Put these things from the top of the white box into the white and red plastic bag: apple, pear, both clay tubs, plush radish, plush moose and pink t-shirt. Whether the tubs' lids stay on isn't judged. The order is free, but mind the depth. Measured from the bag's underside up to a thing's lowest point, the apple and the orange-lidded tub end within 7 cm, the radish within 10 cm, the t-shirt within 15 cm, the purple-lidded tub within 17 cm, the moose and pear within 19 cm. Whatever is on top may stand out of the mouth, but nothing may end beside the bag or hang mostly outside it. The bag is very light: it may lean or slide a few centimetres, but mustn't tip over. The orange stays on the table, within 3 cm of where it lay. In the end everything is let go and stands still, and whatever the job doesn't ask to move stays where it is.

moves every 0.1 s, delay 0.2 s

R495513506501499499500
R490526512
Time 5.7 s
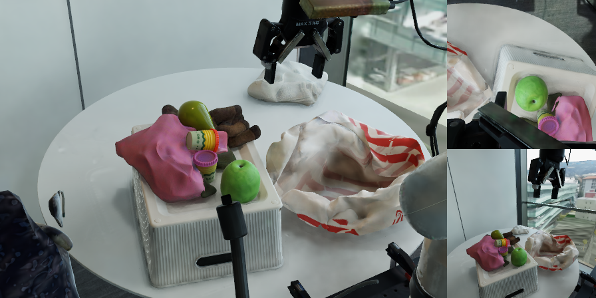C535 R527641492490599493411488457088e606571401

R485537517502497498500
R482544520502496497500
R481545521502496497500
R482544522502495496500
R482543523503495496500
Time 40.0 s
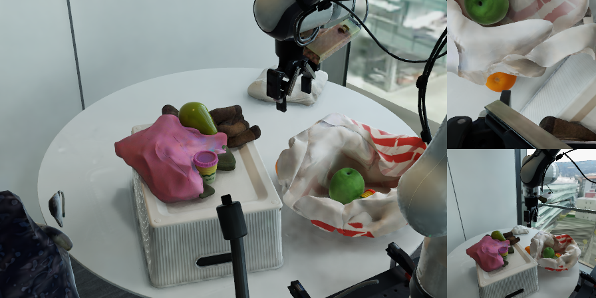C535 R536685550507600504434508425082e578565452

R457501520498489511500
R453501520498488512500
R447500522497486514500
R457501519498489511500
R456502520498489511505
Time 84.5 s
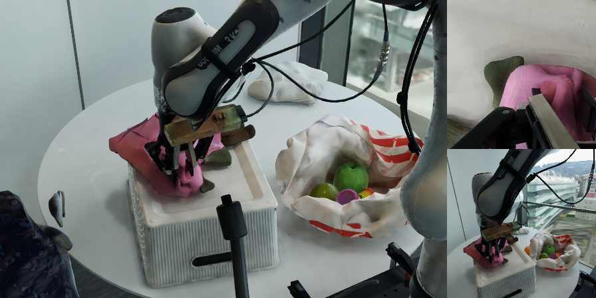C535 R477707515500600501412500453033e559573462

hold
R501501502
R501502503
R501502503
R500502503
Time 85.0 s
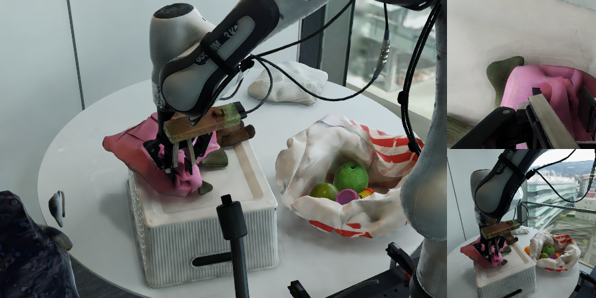C535 R477705513500600500413500451033e560572461

R500502502
R499502501
R499502500
R499502500
R499502500
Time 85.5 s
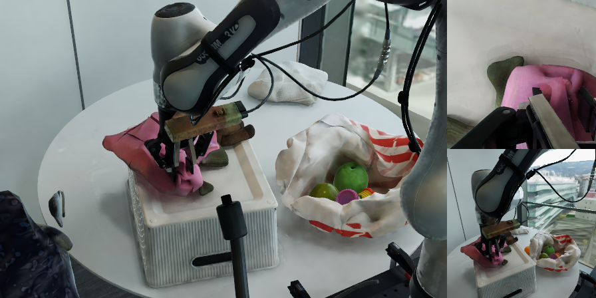C535 R478705514500600499412500452033e560572461

R499489501
R499475501
R498465503
R498458505
R499457507
R499460508
R499464509
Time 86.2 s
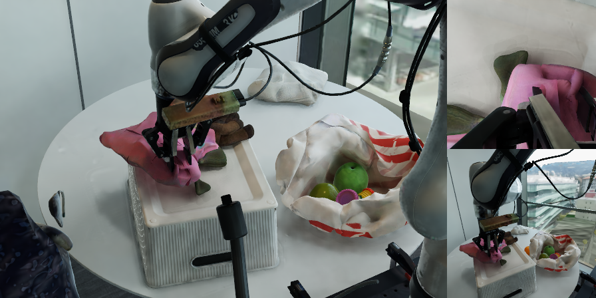C535 R477698515500600499412500452032e562571459

R498468509
R497470509
R497471509
R497471510
R498471510
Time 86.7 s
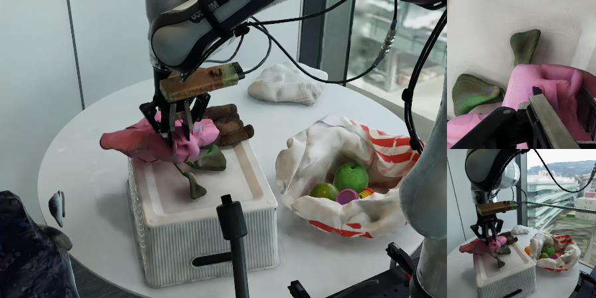C535 R476686518500600499412500452032e564569456

R498470510
R498470510
R498470510
R499470510
R500477507
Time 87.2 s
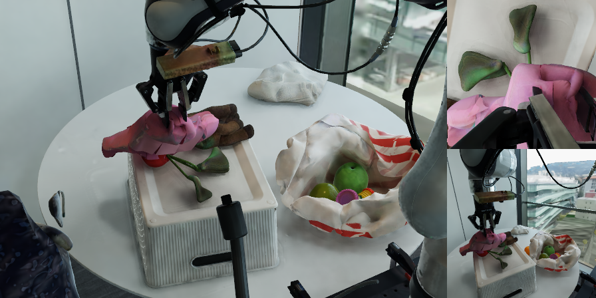C535 R474678522500600499413500452032e565569455

R501484504
R502491502
R502494500
R502495500
R502496501
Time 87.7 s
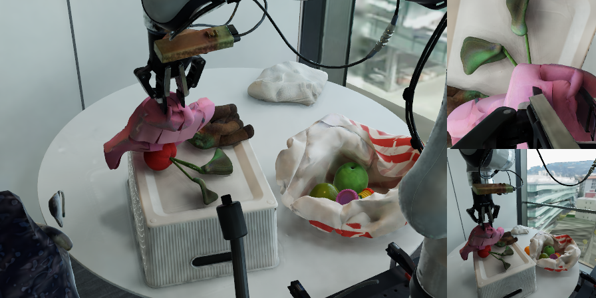C535 R474672524500600499413500452032e565568455

R502497501
hold
hold
hold
R499501498
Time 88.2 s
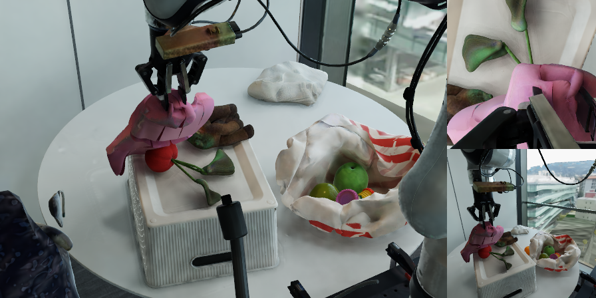C535 R475671525500600499412500452032e566568455

R499501498
hold
hold
hold
hold
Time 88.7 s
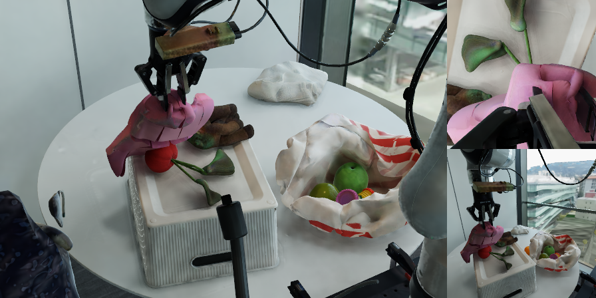C535 R474671524500600499413500452032e566568454

hold
R500483503
R499465506
R498447509
R496437511
R500436512
R505439513
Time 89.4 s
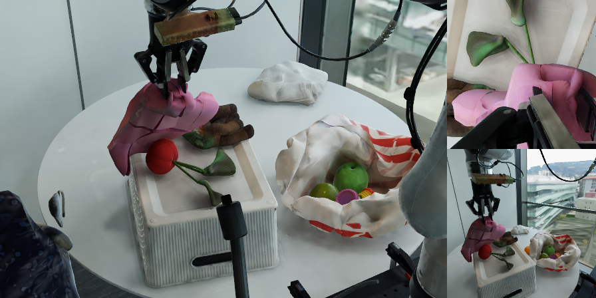C535 R475662526501600499412500452032e567568453

R519456514500495500490
R531472514500490500490
R532487512500489500490
R538496511500488500490
R543502509500488500490
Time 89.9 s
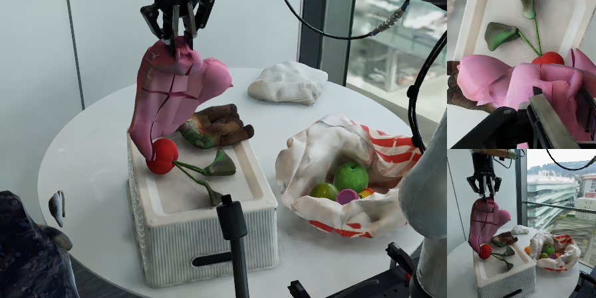C535 R479643529500600500415500447032e570566450

R547504507500487500490
R550504507501487501490
R552503507501487501490
R550503507502487501490
R549504508502487501490
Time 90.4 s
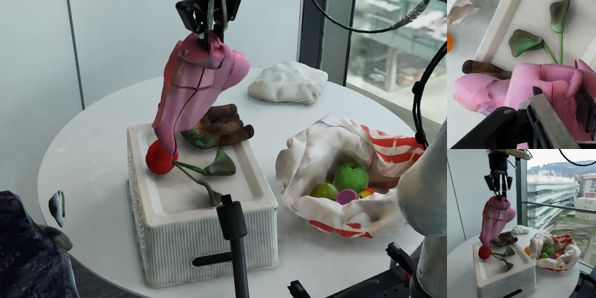C535 R495642533501600498424499435032e575564445

R549505508503487501490
R547505509503487502490
R547505510503487502490
R547505510503487502490
R546505510503487502490
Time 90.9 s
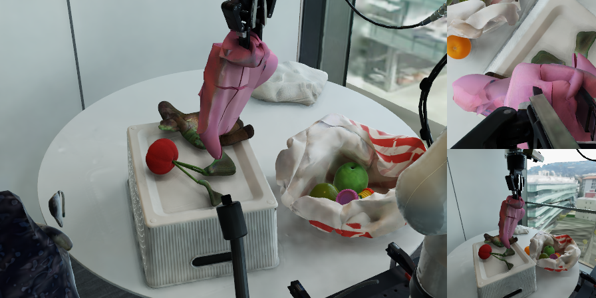C535 R513643535501600497436499423032e581563438

R546505510503487501490
R547505511503486501490
R546504511504487501490
R547504512504487501490
R548504513504486500490
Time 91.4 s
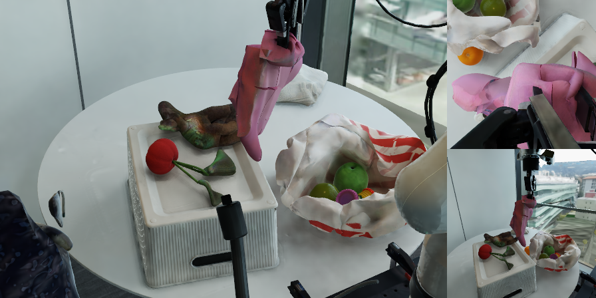C535 R530643537500600496450497413032e586562434

R548504513504487500490
R549504513504486499490
R551504514505486499490
R550504514505487498490
R551504514505487498490
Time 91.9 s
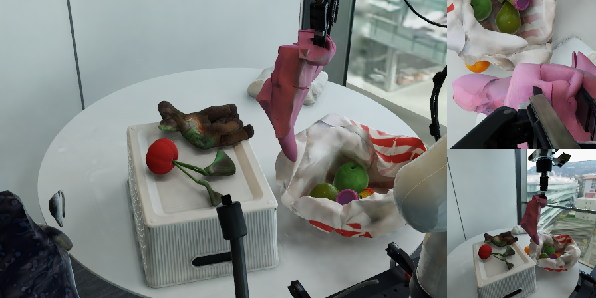C535 R547644540498600496465495406032e590562430

R551504514505486498490
R549503514504486498490
R550503514504486498490
R550503514504486498490
R548503513504487498490
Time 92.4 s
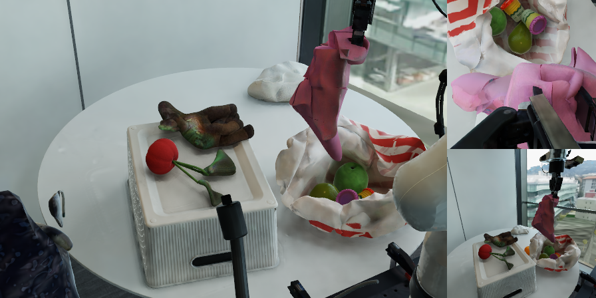C535 R564645543498600496481496402032e593562428

R537503511504491497490
R532502510504492497490
R527502510504492497490
R526501510504493497490
R525501510504494497490
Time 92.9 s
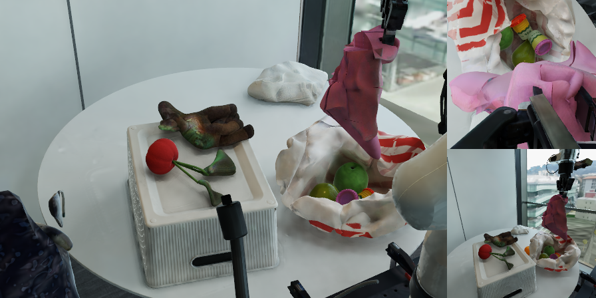C535 R578645545497600496494496400032e594562429

R523501511504495497490
R520501511504496497490
R519500511504496497490
R518500511504496497490
R518500511504497496471
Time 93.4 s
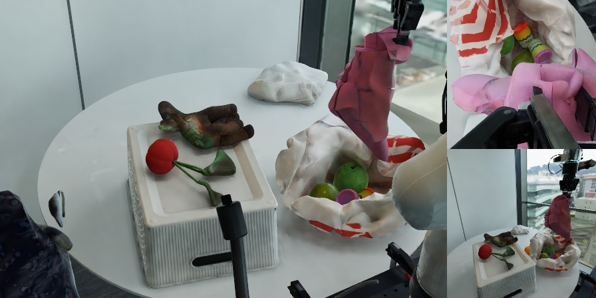C535 R584646545497600496501497400031e595562429

R517500511504497496477
R514500511504498496484
R511500510504499497490
R500500500500500500500
hold
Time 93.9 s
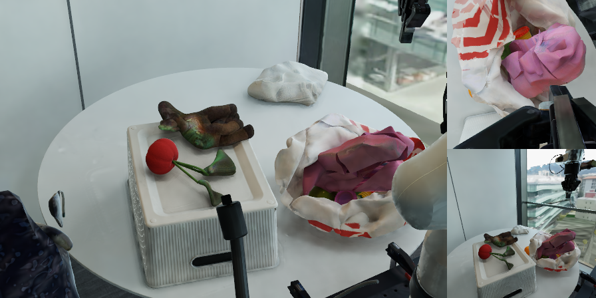C535 R587646546497600497504497400001e596563429

hold
hold
R501500502
R501499502
R501499502
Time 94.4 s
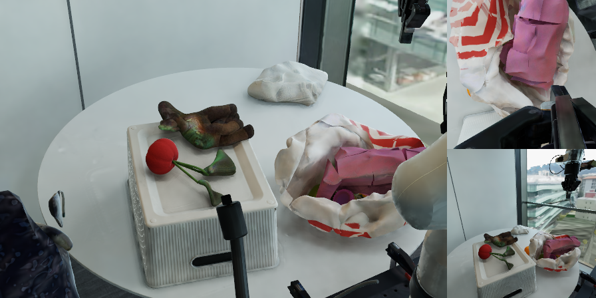C535 R587646545496600496504496400000e596563429

R502500502
R502500502
R502500502
R501500502
R501500502
R500500502
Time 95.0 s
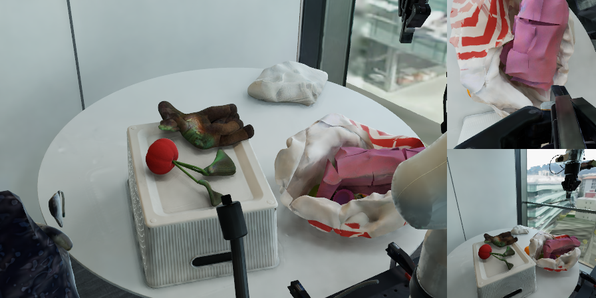C535 R587646545497600496504496400000e595563428

R500500502
R506514500501500499518
R512528499501501499518
R514533497501501499514
R517541494501502499523
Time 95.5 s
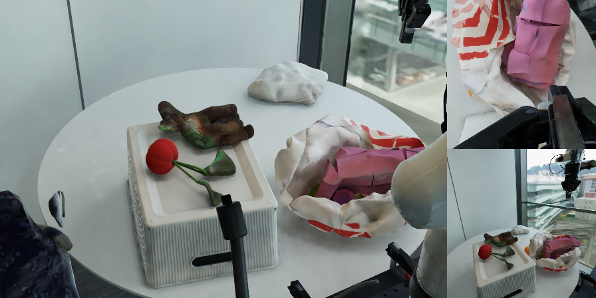C535 R587647545497600497504497400008e595562428

R520544494501502498517
R518539494501501498514
R519541493500501498523
R519543494501501498518
R517538495501501498515
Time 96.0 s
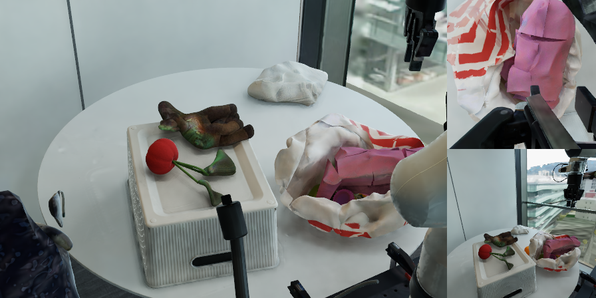C535 R592660544498600499501499400037e595562429

R518540494501501498523
R518539494500501498517
R518537494500501498514
R514528495500500498505
R512524496500500499518
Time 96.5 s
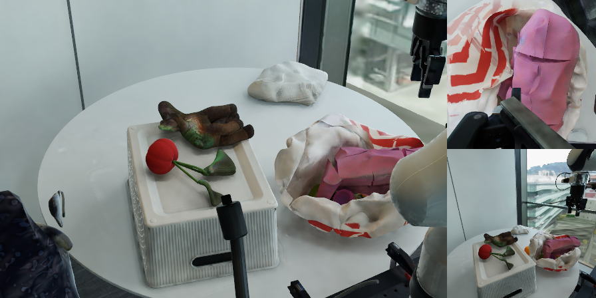C535 R598673543499600500499500400068e595562431

R510520497501500499518
R510519497501500499515
R509518496500500499505
R508517496
R508515497
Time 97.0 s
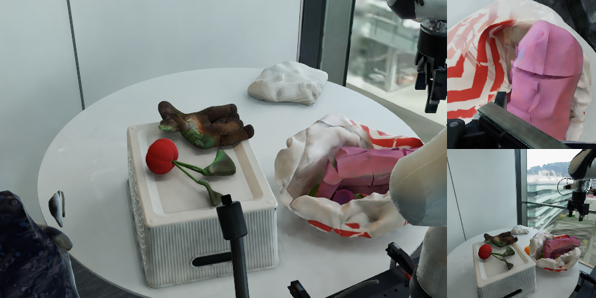C535 R601681542499600501498501400089e595562434

R508514498
R508514498500500499500
R507513497
R506511497
R504508497
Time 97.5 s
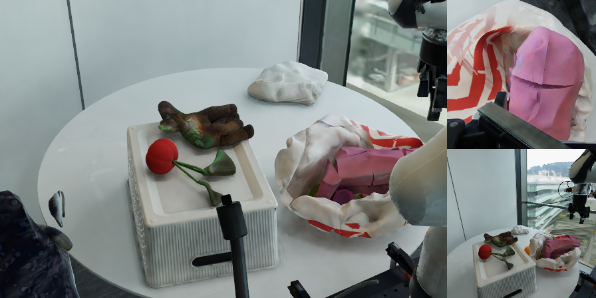C535 R603685541500600500498500400089e595562436

R504506498
R503504498
R503504498
R503504498
R503504498
R501503499
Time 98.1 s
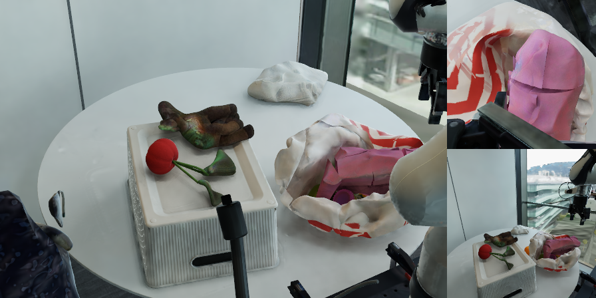C535 R604686541500600500498500400089e595562437

hold
R498500501
R498500501
hold
hold
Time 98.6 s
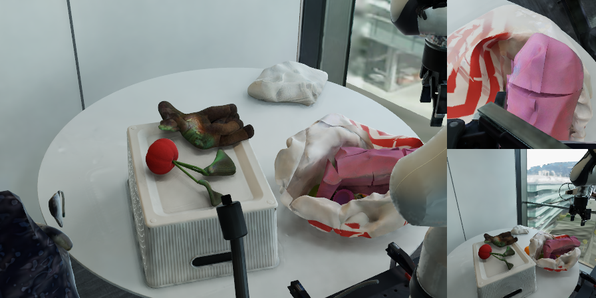C535 R604687540500600500498500400089e595562437

hold
hold
R489504507493501500500
R478508515486502500500
R468512522480503501500
R463514529476505501500
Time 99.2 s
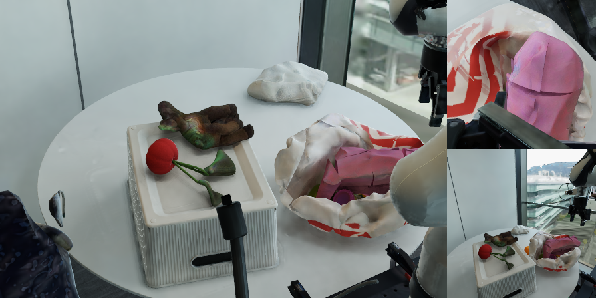C535 R603688540500600499499499400089e594563439

R472512525481505500500
R473513525481504499500
R474511521482504500500
R473507519482505501500
R478504516487504501500
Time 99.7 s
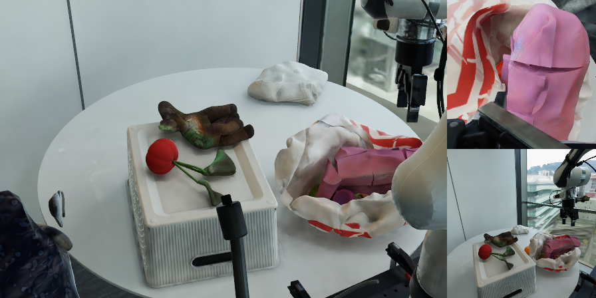C535 R594692547500597478497478403089e587566458

R480503514488504501500
R481502511489504501500
R481501510490504502500
R481501509491504502500
R482501508491504502500
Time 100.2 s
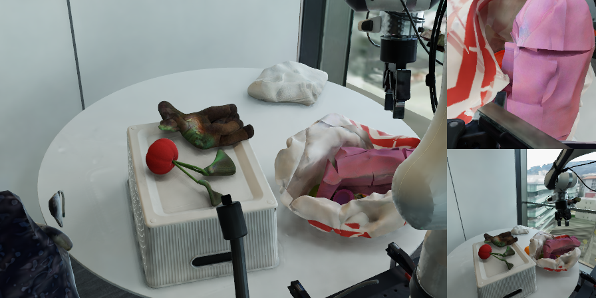C535 R589695551500593464496464407089e582572471

R482500507491504502500
R482500507492504502500
R483500507492504502500
R485499505494504502500
R487498504495504502500
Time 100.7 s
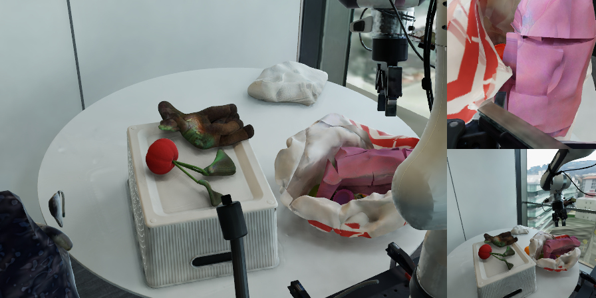C535 R586696554500591458495458409089e579576477

R489497502496504502500
R489496500496504502500
R490496500497504502500
R490496499497504503500
R492497500498503502500
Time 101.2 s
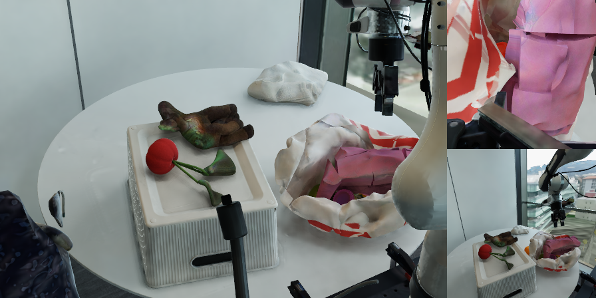C535 R585697555500590456494456411089e578578480

R495498500498502502500
hold
hold
hold
hold
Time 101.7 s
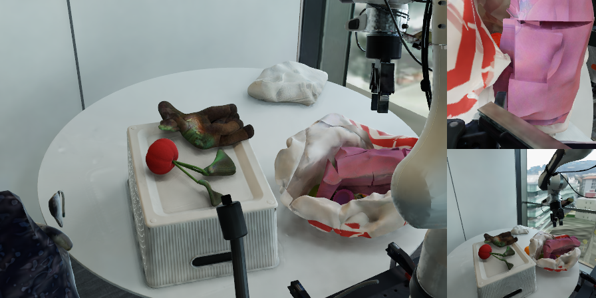C535 R582696555496588453493453412089e579579481

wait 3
R500513493
R500526487501500500500
R499537481502500499500
R499542478503500499500
R499533482503499500500
R499528483503500500500
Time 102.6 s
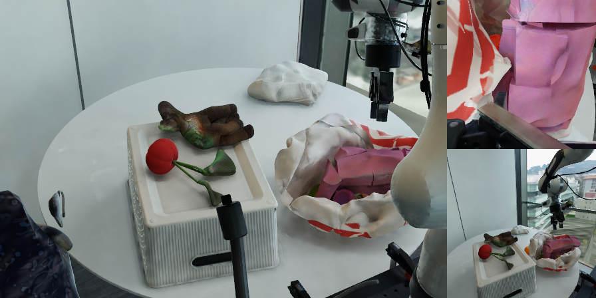C535 R582701552497588453492452412089e579579482

R499523486503500500500
R499518489503499500500
R499518489503499500500
R499517491503499500500
R500516491
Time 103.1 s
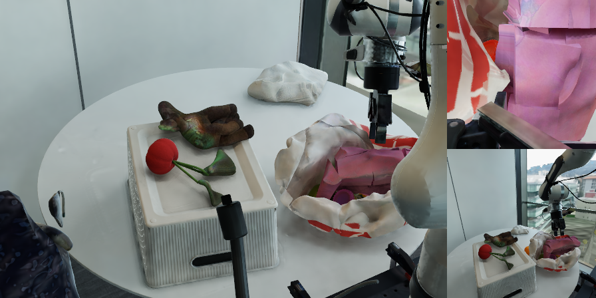C535 R582710548497588453492453412089e578580483

R500515491
R500513492
R500512493
R500512493
R500511494503499501500
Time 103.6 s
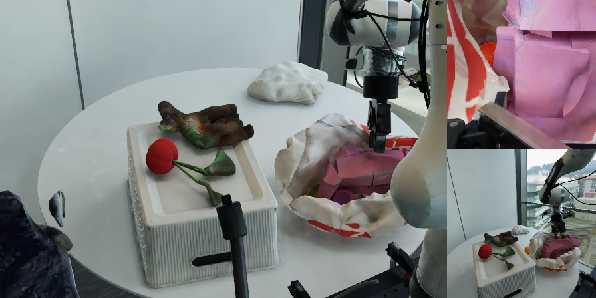C535 R582715545497588453491453412089e578580483

R500509494
R500508495502498501500
R500506496502498501460
R500505497503498501460
R500505497503498501460
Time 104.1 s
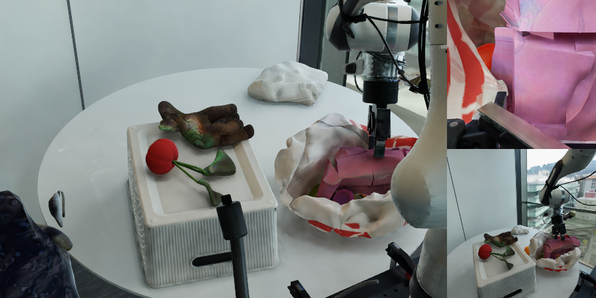C535 R582717544497588453491453412087e578581483

R501504497503498501460
R501503496502498501460
R500501494501498501460
R500500495500499501460
R500499495500499500460
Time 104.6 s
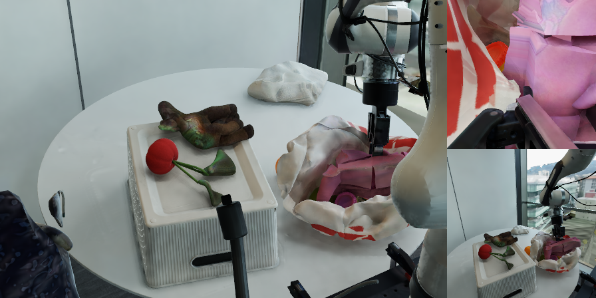C535 R582718545497589455492455411046e578581483

R500500497500500500460
R500500498500500500460
hold
hold
hold
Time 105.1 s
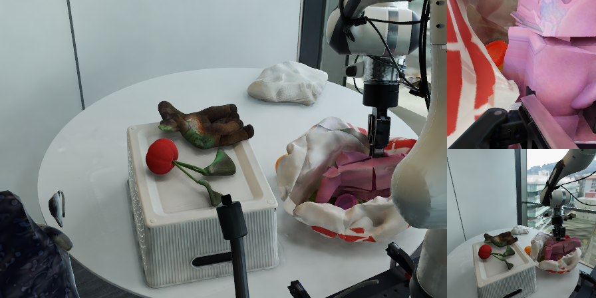C535 R581718543497589455493455411043e578580482

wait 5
R500494501
R500489502
R500481502
R501474502
R501467503
R502463503
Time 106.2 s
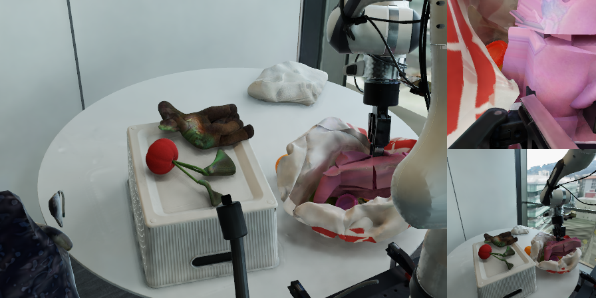C535 R582717544496590456492455411043e578579481

R504460504
R505459505
R505468505
R505478504499499497490
R505486503499499497490
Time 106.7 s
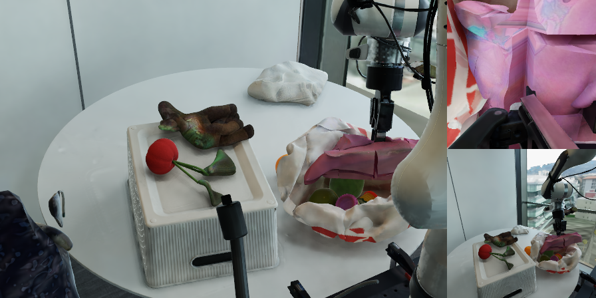C535 R581707544494590456493456411043e579576477

R505491503498500496490
R505492503498500497490
R504492503498500497490
R504493504499500497490
R502495504
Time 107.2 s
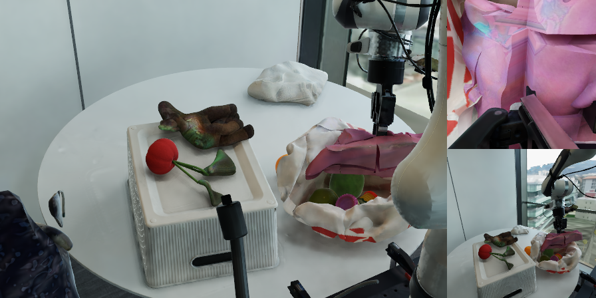C535 R582704544495590456494456411043e580575475

R501497503
hold
hold
hold
R499502500
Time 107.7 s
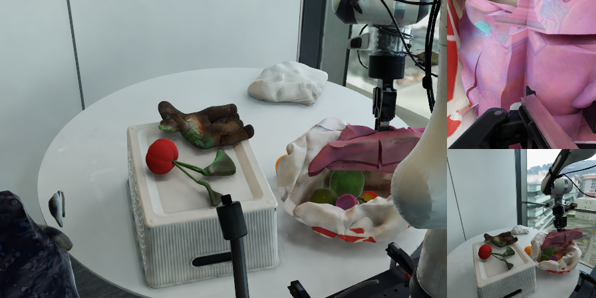C535 R583702545497589455493455411043e580575475

R499502500
R499502500
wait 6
R505501503508502499490
R510502505515503499490
R514503504521503498490
R516501498524503498490
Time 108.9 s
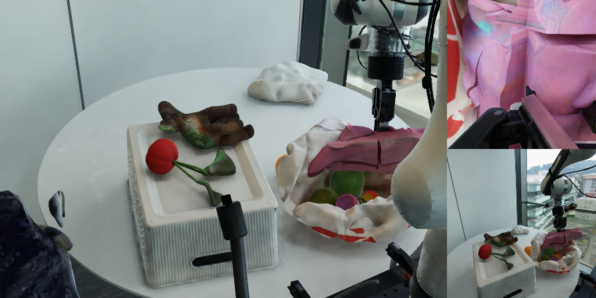C535 R583703547498590457492457410043e580574475

R516500494526504499490
R514501492527504499490
R511507489520503500490
R508513487513502501490
R505519488507501501490
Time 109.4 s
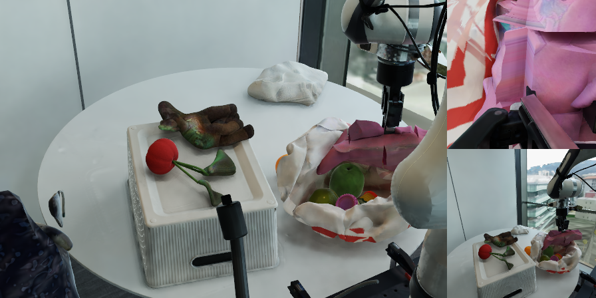C535 R588706551500599485487485402043e583570467

R503523492504500501490
R502524495503500501490
R501525497
R501523498
R500518499502499501490
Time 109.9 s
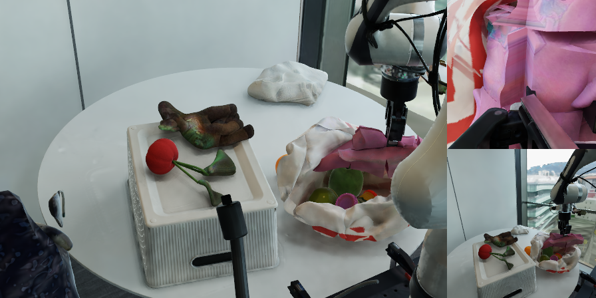C535 R590712549501600491486491401043e584569465

R500515499502499502490
R499513499502498502490
R500513499502498502490
R500516498502498502490
R500518498
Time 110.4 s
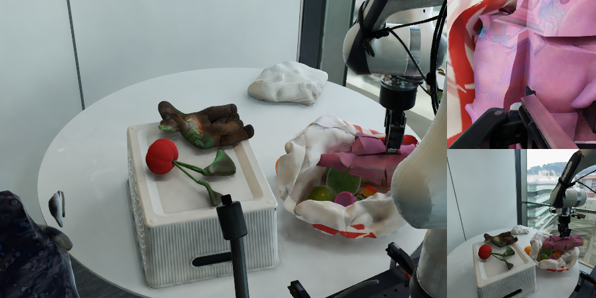C535 R590716549501600491485492401043e583570468

R501517498
R501515498
R502514498
R502513498
R502513497
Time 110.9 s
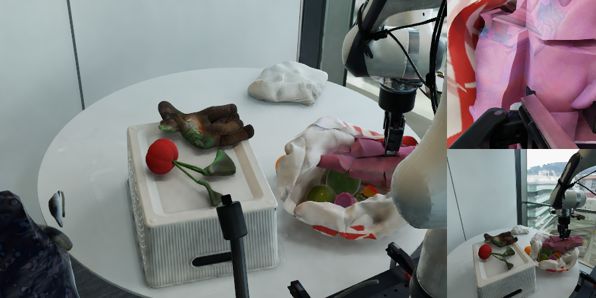C535 R589718549500600492485492401043e582571469

R502513497
R502513497
R502513497
R502513497
R502513497
R502513497
R502513497
R502513497
R502513497
R500506499501499495490
R497500501500498489490
R494502502499498484490
R490503503499499484490
R491505502499500487490
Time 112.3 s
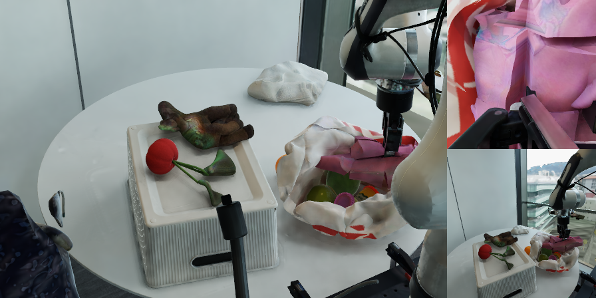C535 R589718549506599492486492401042e581571469

R495507502499501490490
R499509502499501492490
R502509502499501492490
R502509502499501492490
R502507501499501494490
